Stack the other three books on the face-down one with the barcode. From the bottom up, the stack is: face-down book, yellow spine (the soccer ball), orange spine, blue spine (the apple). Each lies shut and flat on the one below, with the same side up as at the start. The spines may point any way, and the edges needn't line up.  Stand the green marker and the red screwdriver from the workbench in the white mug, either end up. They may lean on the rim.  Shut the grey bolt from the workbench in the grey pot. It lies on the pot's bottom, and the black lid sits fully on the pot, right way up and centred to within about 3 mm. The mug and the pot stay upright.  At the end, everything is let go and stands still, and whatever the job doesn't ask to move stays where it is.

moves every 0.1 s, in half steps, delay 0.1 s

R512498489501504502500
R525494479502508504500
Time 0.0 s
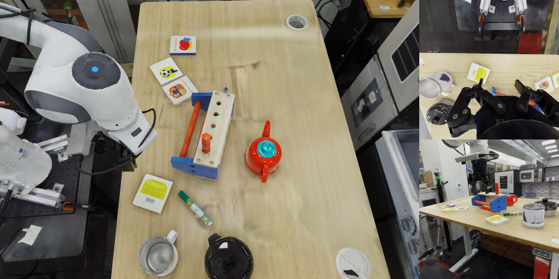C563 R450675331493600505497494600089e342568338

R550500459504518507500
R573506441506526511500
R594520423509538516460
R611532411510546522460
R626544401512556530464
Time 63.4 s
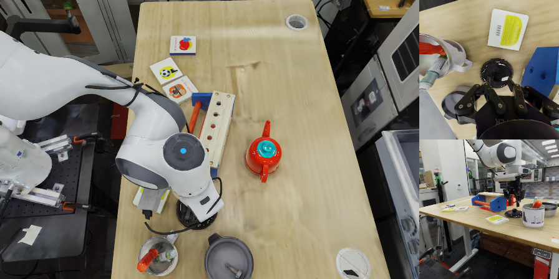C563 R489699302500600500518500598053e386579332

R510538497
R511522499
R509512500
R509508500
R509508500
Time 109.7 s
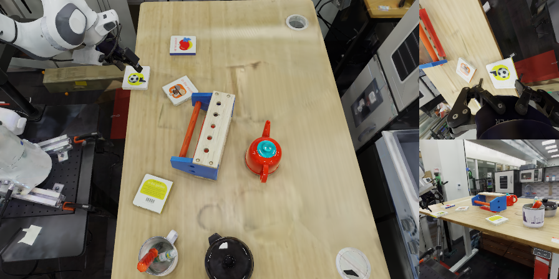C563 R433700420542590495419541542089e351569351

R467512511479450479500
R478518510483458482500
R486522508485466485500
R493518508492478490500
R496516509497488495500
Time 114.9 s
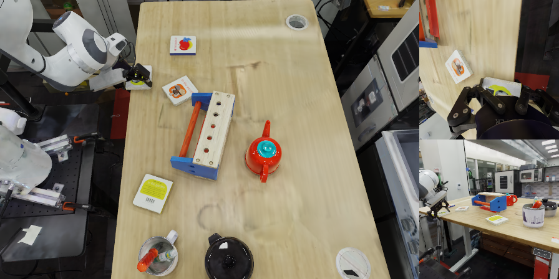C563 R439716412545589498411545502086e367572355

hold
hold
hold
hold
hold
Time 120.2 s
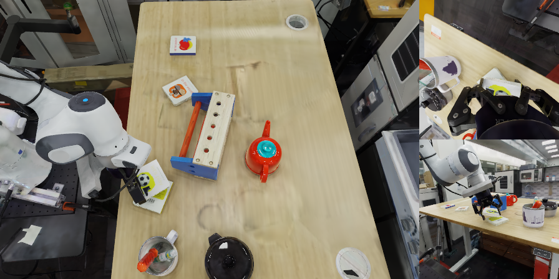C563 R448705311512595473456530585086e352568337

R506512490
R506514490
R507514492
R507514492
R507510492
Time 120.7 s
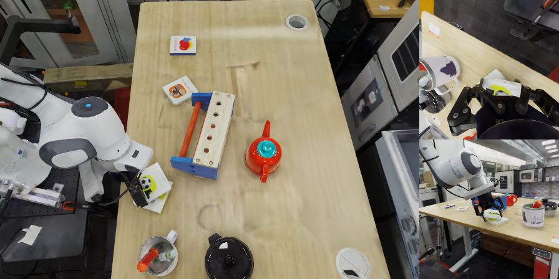C563 R449708310512595473455530584086e355569337

R506506494
R504502495
R503500496
hold
hold
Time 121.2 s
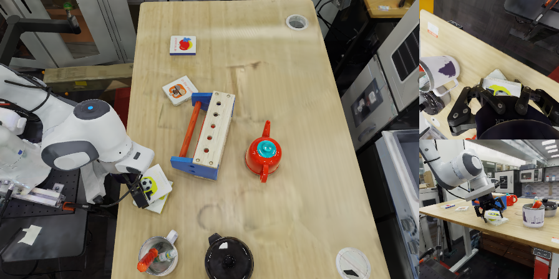C563 R450709309512596473455530584086e357569337

hold
hold
hold
R498502505
R498502505
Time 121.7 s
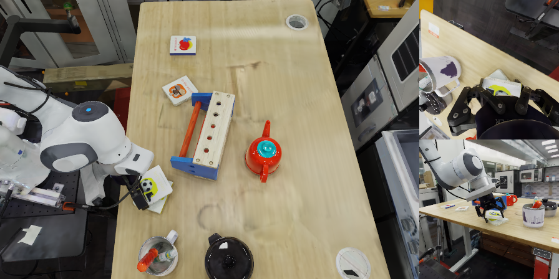C563 R450709308513595473456530585086e357569336

R498502505
R498502505
R497500504
hold
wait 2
R498498501500502500514
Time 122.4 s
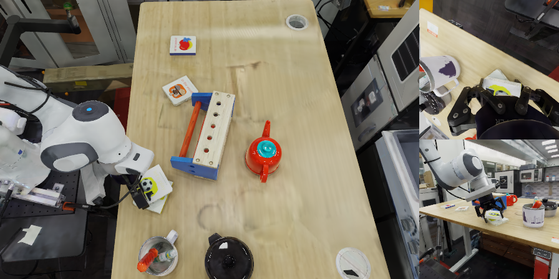C563 R450709309513596474455530584086e357569336

hold
hold
hold
hold
hold
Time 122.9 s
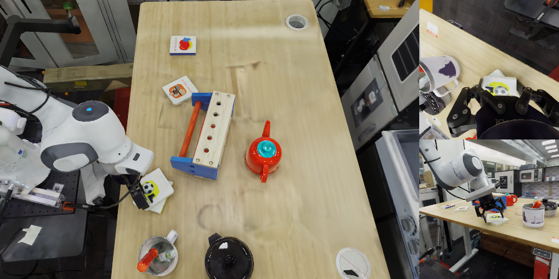C563 R450709309513596474456530585089e357569336

R497480506
R494462510
R491434521
R484412529
R494404563503498505500
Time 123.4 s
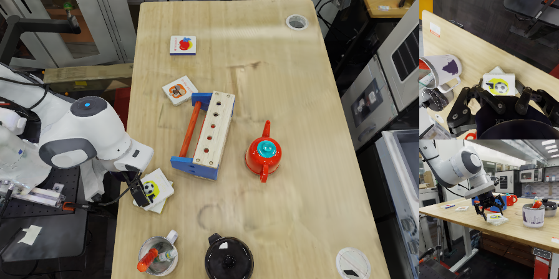C563 R451705310514595474457530585089e354569337

R502404595504496507500
R521420628507494508468
R537436649508492510468
R549454658509492513471
R557468661510494515481
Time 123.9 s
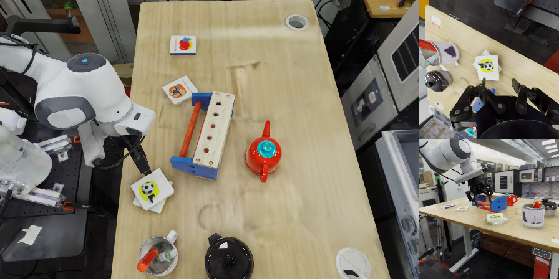C563 R453691327515596477456527585075e342568338

R564482661510496515490
R570492664511498517500
R575504664510498518500
R577510668511498519500
R579516669512496518500
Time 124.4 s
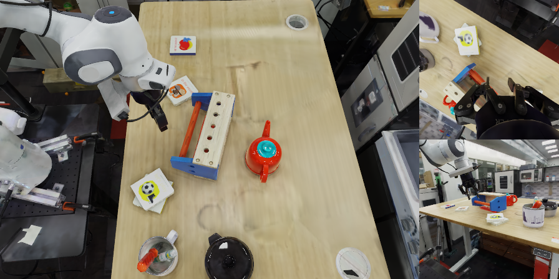C563 R464684361512598486451518585056e352568342

R581522672512496518500
R580530670511496517500
R579536671511496517500
R574546663511498517500
R572552655510498518500
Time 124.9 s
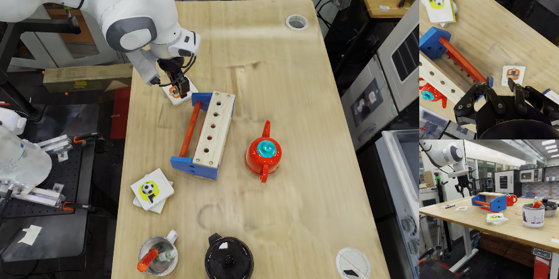C563 R477685391508600494447509584056e370573351

R563564630509498516500
R556574613508500514500
R542582584505500513500
R531584565504500511500
R521562543505500509500
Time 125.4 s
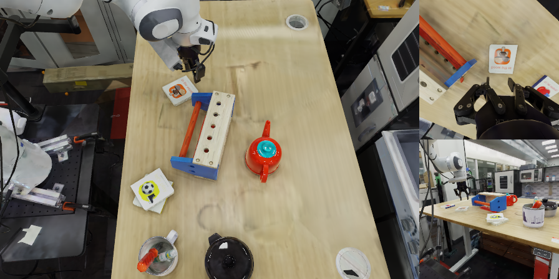C563 R486696411503600498445504584056e386581359

R515538528504500507500
R512520521505502504500
R510508518505502504500
R506508515505502504500
R503510514505500504500
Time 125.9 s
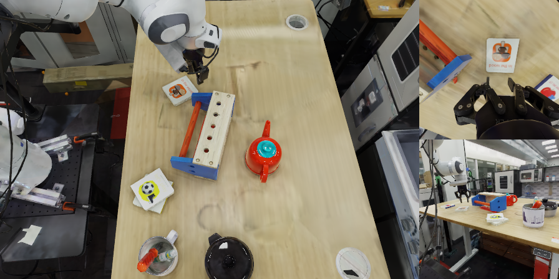C563 R487701414502600498445502584056e391585362

R502512512
R502510508
R502506504
hold
R500498496
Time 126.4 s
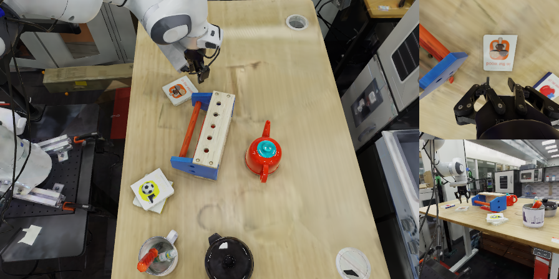C563 R488702416500600500446500584056e393586362

R497496495
R495496496
R495496496
R495498498
R496498497
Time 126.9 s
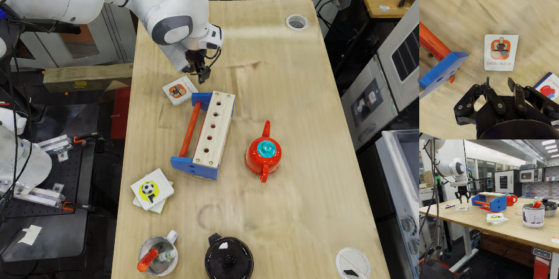C563 R488702416500600500445500584056e393587362

R496498497
R496498497
R496496497
R496496497
R497496499
R497498499
R497498499
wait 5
R497512499
R497524499
R498534501
R503544501
R509544504
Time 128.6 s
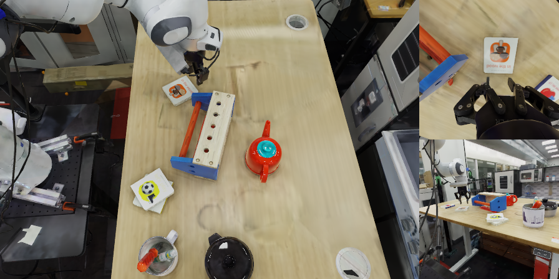C563 R486704415498600499445500583056e393587362

R516546507
R518536508
R518528508502502495500
R520520507502502495500
R520516507502502495500
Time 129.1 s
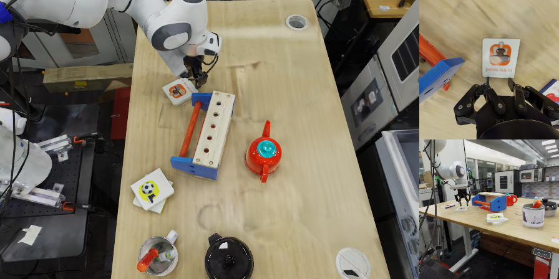C563 R485708415497600499445499583056e394588362

R521514509502502495500
R521514509502502495500
R517514506
R514510504
R511506503
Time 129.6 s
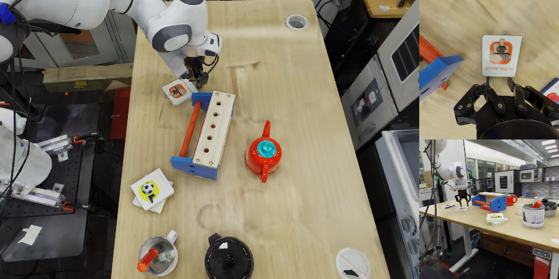C563 R486709416499600500445499584056e395588363

R508500502
R507496501
R504496500
hold
hold
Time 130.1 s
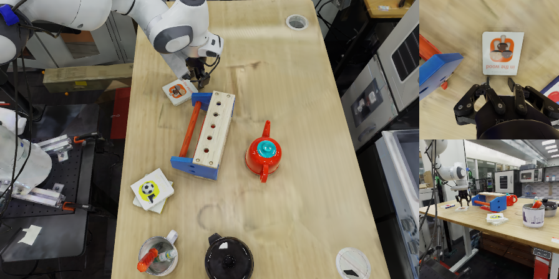C563 R488710416499600501446499584056e396589363

hold
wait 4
R490500494
R481500490
R463500479
R448500467
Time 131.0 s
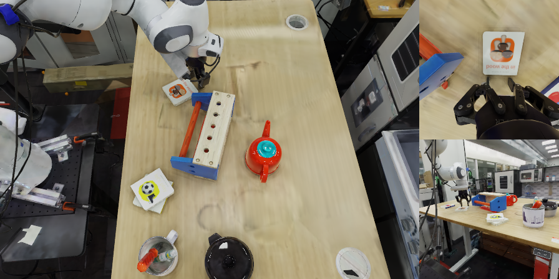C563 R488710416500600500446500584056e395589363

R426496454
R412490444
R400488434
R392488429
R390490428
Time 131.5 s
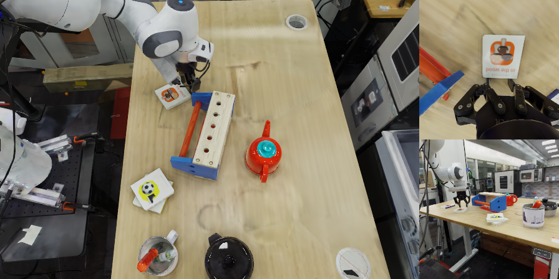C563 R478711410498600498446501584056e390584361

R391488430
R391490430
R391490430
R395490430505506497500
R399490428505514497500
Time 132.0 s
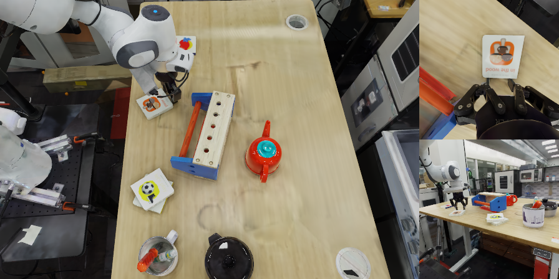C563 R463711400498600497446501584056e379577356

R410488436505518497500
R420490442505522497500
R437490457506520494500
R449490466506518494500
R464490476504512495500
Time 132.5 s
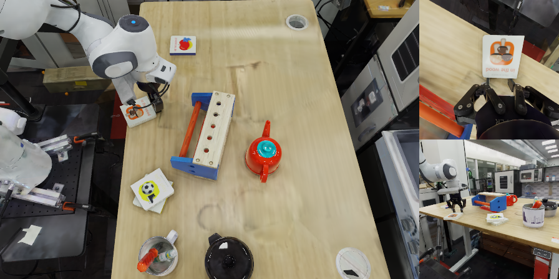C563 R451711391498600497455501589056e369572352

R474492482505508497500
R482492487505506497500
R485494490505504497500
R485494490505504497500
R486494492505504497500
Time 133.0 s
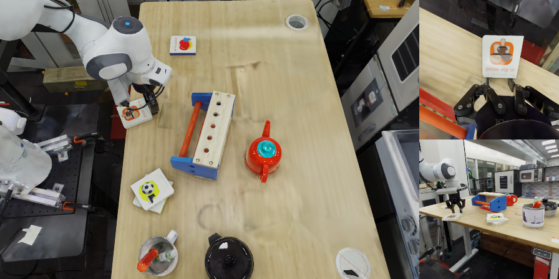C563 R449710389498600498457501591056e366571351

R488494491
R490494494
R495496498
hold
hold
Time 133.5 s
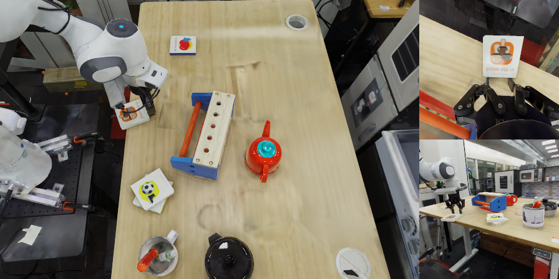C563 R447710388500600500460500592056e364570349

R502502504
R504504503
R503504501
R503504501
R503504501
R503504501
R504504503
R504504503
R504504503
R504502503
R504502503
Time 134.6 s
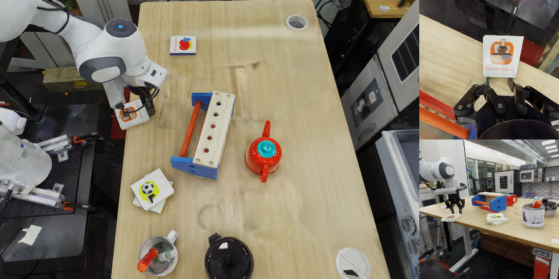C563 R447710388500600500459500591056e363570349

hold
R504498503
R504498503
hold
hold
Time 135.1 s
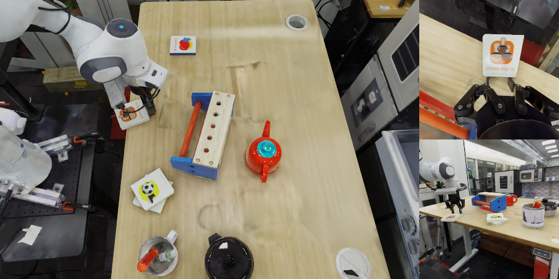C563 R447710388500600500459500591056e364571350

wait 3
R503484501
R509468504
R495452503488500495532
R477440499475500491532
R444444490459500484529
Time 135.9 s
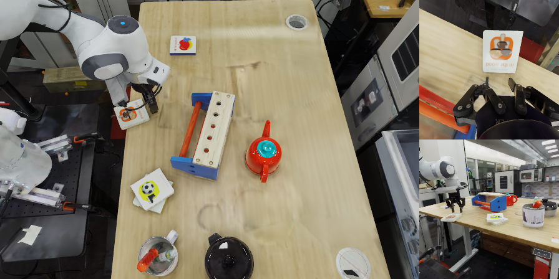C563 R449707390501600499458501591064e363570350

R417452482446502477520
R404468475442504473511
R400482468441504471500
R409492463446504473500
R421496461451504472500
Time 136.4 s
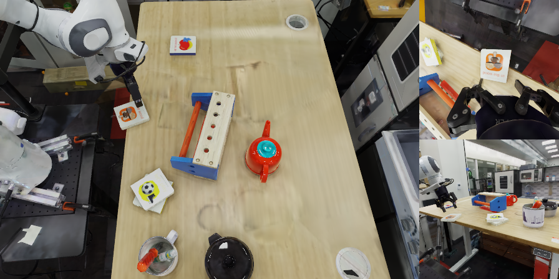C563 R436703390512594469459533585089e355569351

R438502461460502477500
R450506464465502478500
R469502469477502483500
R485500476484502488500
R496496480491502491500
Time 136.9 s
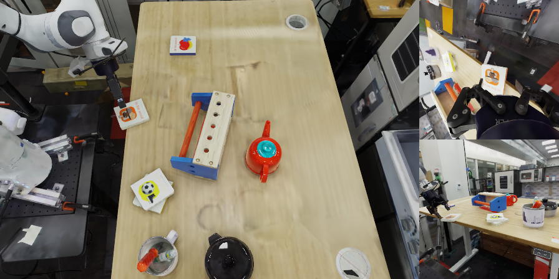C563 R426705387521584450464554576089e352569353

R499494482493500495500
R500494484494500494500
R500494484494500494500
R499494487495500496500
R497496490
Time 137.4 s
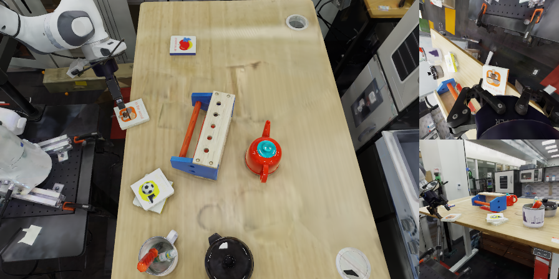C563 R426705385522583449465556575089e352569353

R497496495
R499496498
R501496497
R501496497
R501496497
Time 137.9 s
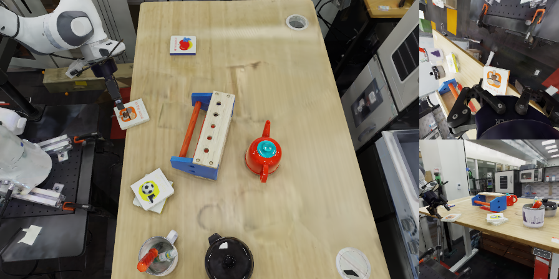C563 R425705384523582447466557574089e352569353

R502496499
hold
hold
hold
hold
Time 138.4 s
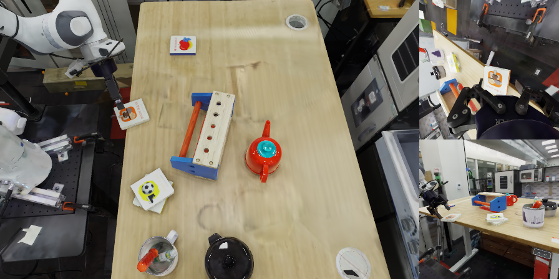C563 R425704384523582447467558575089e352569353

hold
R502514492
R508526482
R512538473
R516548471
R513544482
R513546486507502501500
R514544488507502501500
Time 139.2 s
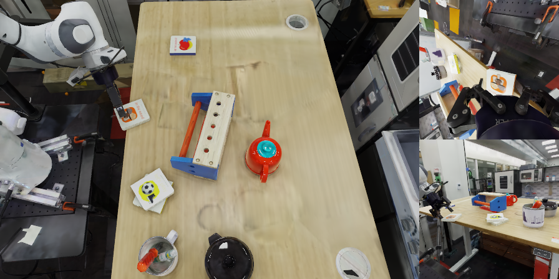C563 R427707378524580446466560573089e353569353

R514542488507502501500
R512540489509502504500
R511538491512504505500
R511532496512502505500
R511528496512502505500
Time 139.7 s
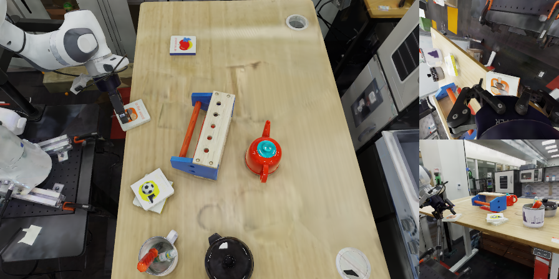C563 R428711375524581447466558574089e356569353

R510526497512500505500
R508526498515500506500
R509524500516500507500
R507522501516500507500
R507518501516500507500
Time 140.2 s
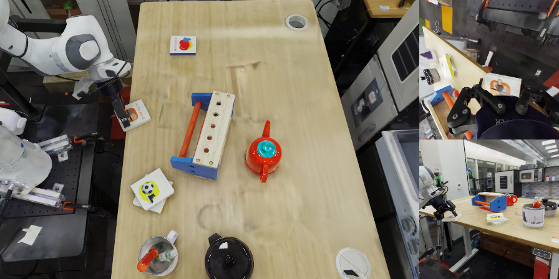C563 R429714374522584451465554577089e357569352

R504516503516500507500
R503514501516500507500
R501512502513500507500
R499508503510500506500
R500506504509502504500
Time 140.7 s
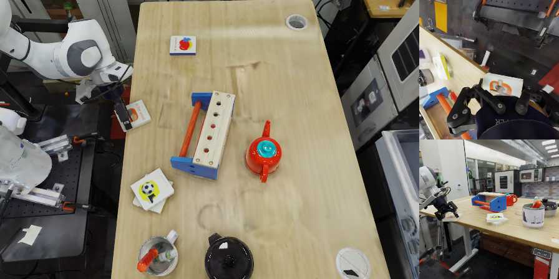C563 R430715373520587455463549579089e357569351

R500506504508502502500
R500504504508502502500
R501504502505502502500
hold
hold
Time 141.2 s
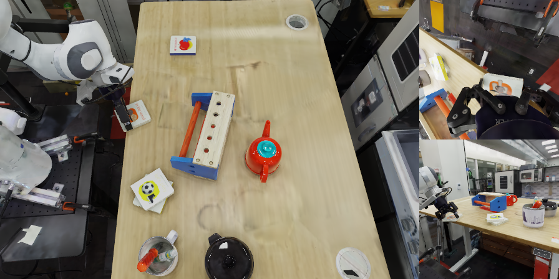C563 R430716374519589458463546581089e357569351

hold
hold
hold
hold
hold
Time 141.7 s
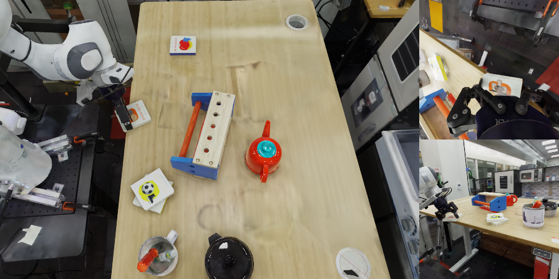C563 R430716374519589458463545581089e357569351

R500500500500500500460
R500500500500500500460
R498500501500500500460
R498502501500500500460
R499500503500500500460
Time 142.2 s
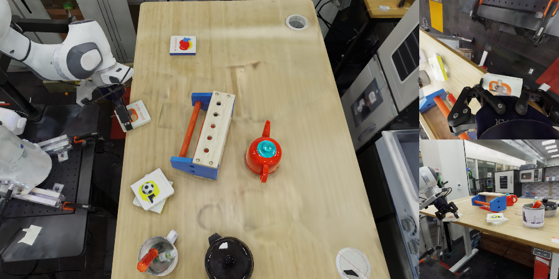C563 R430716374519589458463546581086e357569351

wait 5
R496482502
R494464501
R490432499
R488404495
R492384473497496499490
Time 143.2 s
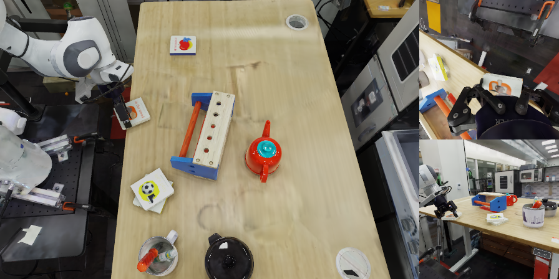C563 R429714375517590460464543582086e355569350

R493374454497492499490
R511390405501488502490
R525410367505486504490
R536442338508484507490
R543464325511482508490
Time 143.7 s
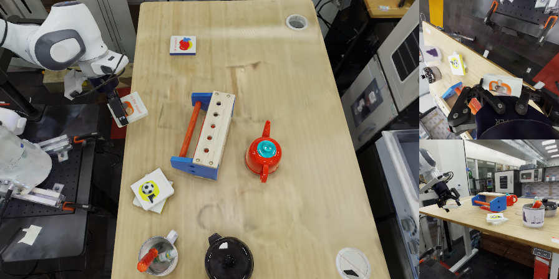C563 R432694364518591463459541581086e334569342

R550484333510480506490
R553496343509480504490
R550508363506482503490
R547514378506484503490
R542524399504486503490
